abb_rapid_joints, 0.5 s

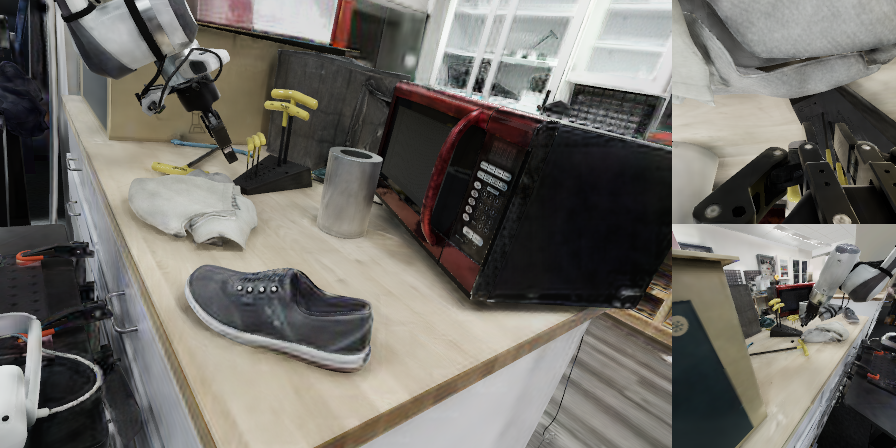R joints -22 -5 36 -150 -63 167 84, 492 129 80, 49 -14 -86, 21 98 -3, 22. Camera 144 -657 307, 61 70 -38, 79 -59 18
MoveAbsJ [-22.4,-4.7,35.7,-150.0,-63.0,166.6,84.2], vmax, fine, tool0;
g_MoveTo 21.8;

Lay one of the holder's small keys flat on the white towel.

MoveAbsJ [-22.7,-2.6,36.2,-147.9,-65.3,166.2,88.1], vmax, fine, tool0;
g_MoveTo 22.1;
